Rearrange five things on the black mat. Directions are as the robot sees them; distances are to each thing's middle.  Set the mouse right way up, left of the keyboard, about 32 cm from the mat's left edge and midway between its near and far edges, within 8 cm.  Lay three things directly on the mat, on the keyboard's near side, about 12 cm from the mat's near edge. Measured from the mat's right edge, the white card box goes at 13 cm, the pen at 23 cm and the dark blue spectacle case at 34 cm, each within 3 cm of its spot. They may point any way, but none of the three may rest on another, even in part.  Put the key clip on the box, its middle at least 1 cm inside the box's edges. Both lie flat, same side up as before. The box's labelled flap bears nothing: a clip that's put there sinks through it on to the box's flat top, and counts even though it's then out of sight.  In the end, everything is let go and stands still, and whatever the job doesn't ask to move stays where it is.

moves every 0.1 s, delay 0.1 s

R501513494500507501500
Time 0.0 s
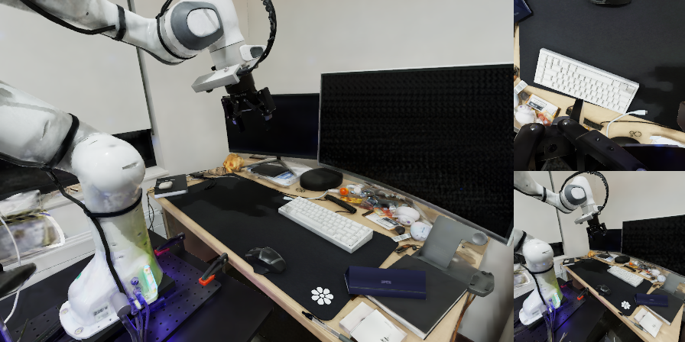C521 R500535418526596511420515558089e389469337

R501527488499515503500
R502543481499527504500
R505553477498535505500
R506556475498541506500
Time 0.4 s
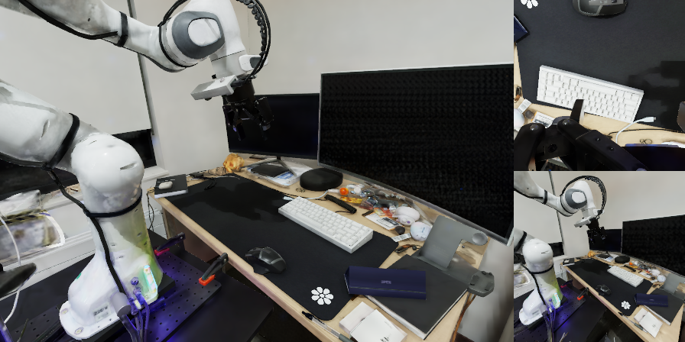C521 R499543415523597507429512570089e388469339

R507556476498544507500
R507553478499545507500
R507552480501545507500
R506551481502545507500
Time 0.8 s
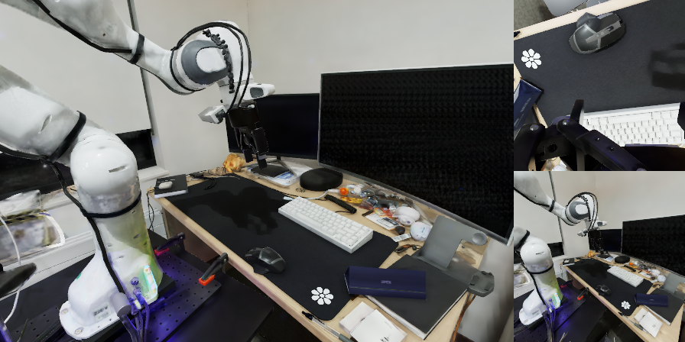C521 R500559407517599497464509593089e390464349

R506551481503546508500
R506552481504546507500
R506554480504546507500
R505555480504543506500
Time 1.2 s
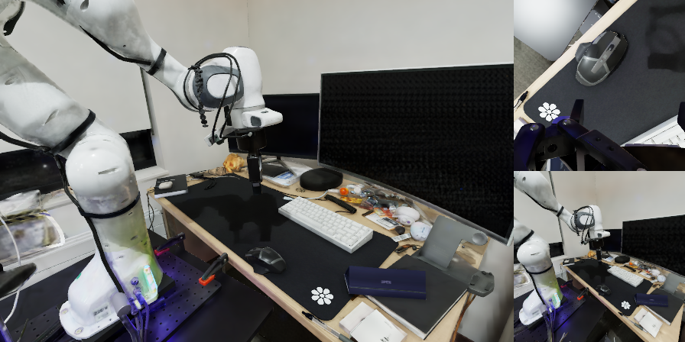C521 R501574401508600496508504600089e397459359

R505556480505541505500
R505551482504534504500
R504546484504529504500
R504538486502519503500
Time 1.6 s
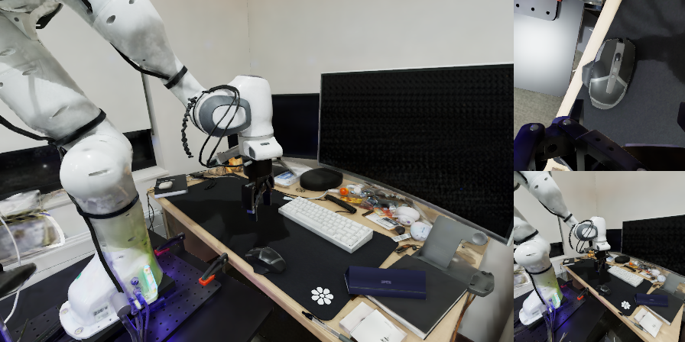C521 R501589396502600499545500589089e408455366

R504533488501512502500
R504522492501507501500
R503513495501504500500
R502506497501503500500
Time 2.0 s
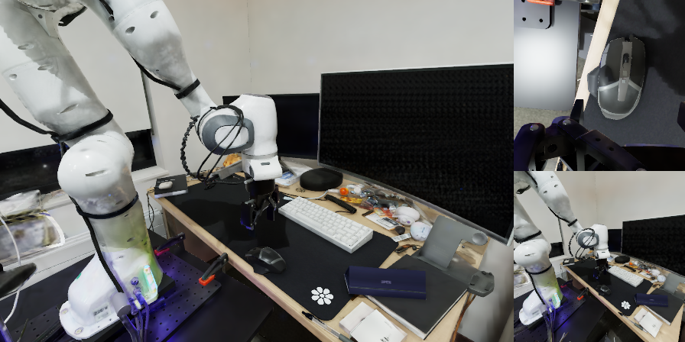C521 R502597393500600500554500584089e417454369

R502503498
R502502498
R502502498
R501502498
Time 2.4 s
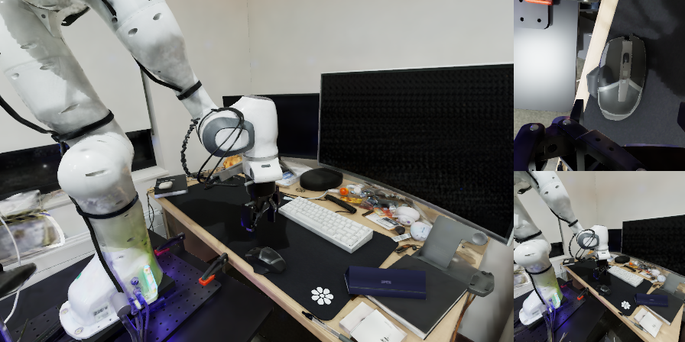C521 R502598393500600500555500583089e418454370

R501502498
hold
hold
hold
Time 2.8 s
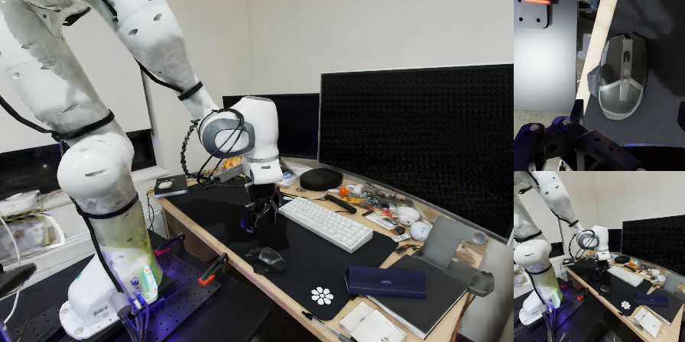C521 R502598392500600501556500583089e419454370

hold
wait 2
R501512501
R502524501
R501537501
